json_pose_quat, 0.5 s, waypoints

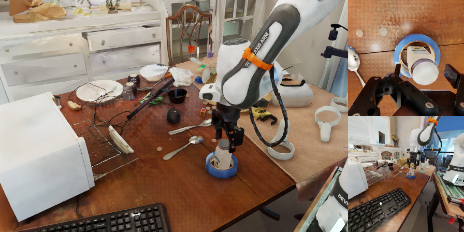R 386 -11 96, -2 1 -100, -93 38 2, 75. Camera 4 642 694, 57 -61 -55, -73 -68 0
{"arm": {"position": [0.386, -0.011, 0.096], "rotation": [0.005, 0.559, -0.829, -0.008], "gripper": 0.075}}

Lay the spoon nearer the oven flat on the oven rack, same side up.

{"arm": {"position": [0.457, -0.009, 0.133], "rotation": [-0.012, 0.601, -0.799, -0.009], "gripper": 0.073}}
